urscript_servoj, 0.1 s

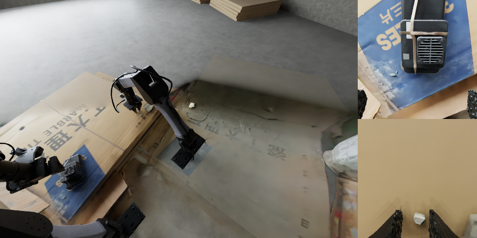R joints 1 131 100 -60 0 0, 430 -218 112, -2 0 -100, 1 -100 0, 26. L joints 6 98 85 -71 4 26, 336 258 250, 11 -5 -99, -34 -94 1, 94. Camera -120 1 795, 36 -42 -83, -76 -65 0
servoj([0.0225, 2.2783, 1.7513, -1.0529, 0.0009, 0.0026]) # right
rq_move(183) # right
servoj([0.1115, 1.7130, 1.4888, -1.2306, 0.0625, 0.4468]) # left
rq_move(0) # left

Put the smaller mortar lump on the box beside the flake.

servoj([0.0165, 2.2846, 1.7741, -1.0811, -0.0019, -0.0058]) # right
rq_move(179) # right
